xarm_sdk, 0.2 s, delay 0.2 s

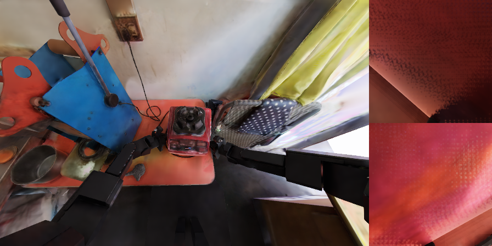R 457 -103 742, 53 71 -46, 81 -58 4, 0. L 495 111 753, 54 -72 -43, -78 -62 7, 0. Base. Camera 219 26 1381, 50 0 -86, 0 -100 0
right.set_servo_cartesian([456.6, -102.9, 742.4, 174.9, -62.7, 58.8])
right.set_gripper_position(0)
left.set_servo_cartesian([495.4, 111.5, 753.2, 171.1, -64.4, -43.3])
left.set_gripper_position(0)
base.move(0.0, 0.0, 0.0)

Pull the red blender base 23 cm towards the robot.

right.set_servo_cartesian([434.0, -78.8, 757.0, 179.7, -65.4, 56.7])
left.set_servo_cartesian([475.1, 83.0, 767.0, 166.2, -66.9, -41.9])
base.move(0.0, 0.0, 0.1)
